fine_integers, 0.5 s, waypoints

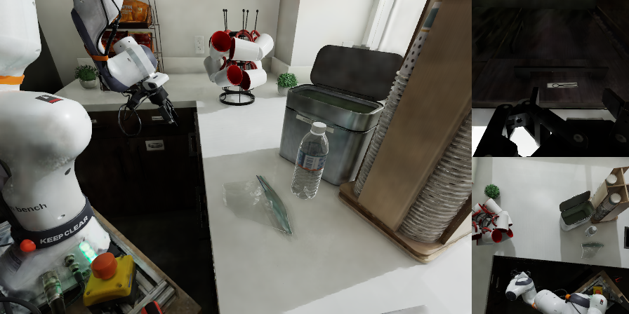R 523 239 -7, 30 -29 -91, 69 73 0, 88. Camera -58 -498 411, 68 49 -54, 60 -80 2
52315,23879,-681,10061,25378,-2270,8848

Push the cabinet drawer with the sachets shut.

done
